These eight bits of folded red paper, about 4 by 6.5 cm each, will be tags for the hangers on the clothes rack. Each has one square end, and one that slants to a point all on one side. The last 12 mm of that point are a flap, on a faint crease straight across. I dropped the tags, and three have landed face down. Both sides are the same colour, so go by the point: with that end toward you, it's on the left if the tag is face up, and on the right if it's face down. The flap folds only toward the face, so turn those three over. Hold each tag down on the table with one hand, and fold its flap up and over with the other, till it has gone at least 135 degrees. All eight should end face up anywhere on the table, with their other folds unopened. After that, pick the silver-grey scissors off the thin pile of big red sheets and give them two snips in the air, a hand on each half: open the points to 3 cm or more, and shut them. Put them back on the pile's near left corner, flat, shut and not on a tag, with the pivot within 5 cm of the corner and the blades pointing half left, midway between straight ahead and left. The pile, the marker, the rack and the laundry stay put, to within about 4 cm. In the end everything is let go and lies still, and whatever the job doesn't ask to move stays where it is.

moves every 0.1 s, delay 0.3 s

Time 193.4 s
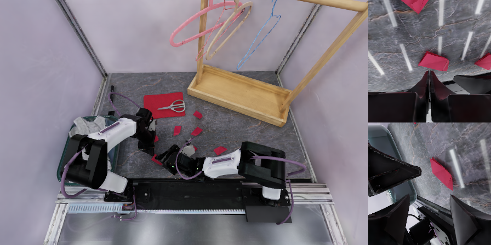C561 R466705315441558556546581464057 L456710323519598499598481496000

R498510496 L499505501
R497515496 L499506501
R497518497 L500506501
R495514498 L500504501
R493509500 L500504501
R493507500 L500503502
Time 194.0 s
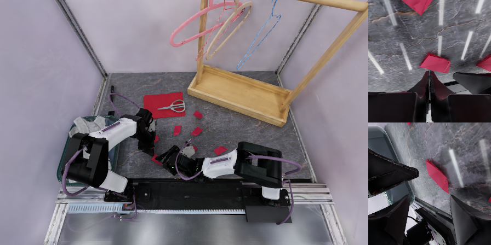C561 R466709315441559555547580464057 L456711323519598498598481497000

R493506501 L500502502
R494506501501499497500 L500502501
R493506502501499496500
R495505501501499496488 L500502500
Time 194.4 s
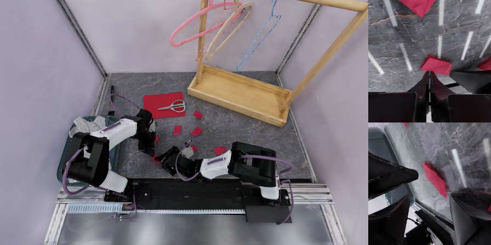C561 R464710315440557556544582463057 L456713323519598498598481497000

R497505500501499495488
R499504500501499495481 L500503501
R497499500501499496489 L500504501
R496498501501499497487 L500508500
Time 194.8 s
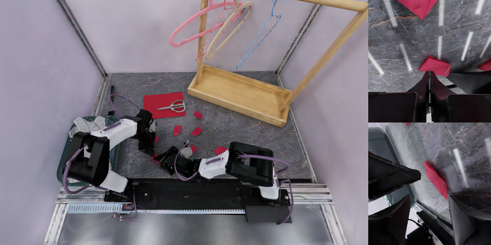C561 R463711316440557556543582463050 L456713323519598498598481497000

R495497501501499498493 L500511500
R494496501501499498494 L498513499501500502500
R494496502 L496515499501500503500
R494496502 L496510501501500503500
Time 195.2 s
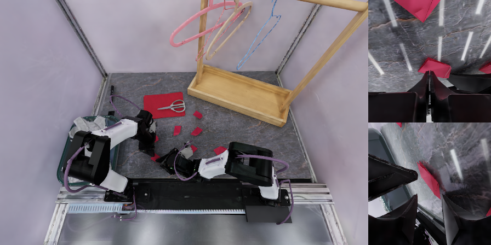C561 R463712315441558556545581463032 L456715323519598498598481497000

R493495502 L496507502501500503500
R495495502 L496507502501500503500
R496495502 L497507502
R497496501 L497507502
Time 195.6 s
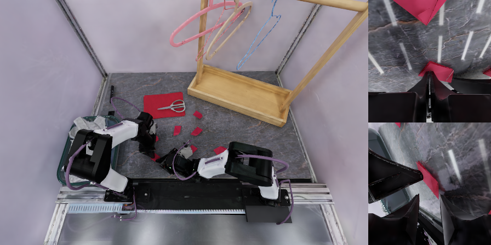C561 R463713315442560555547580463028 L456717322519598497598481497000

R498497501 L497507502
L497507502
L497507502
L497506502
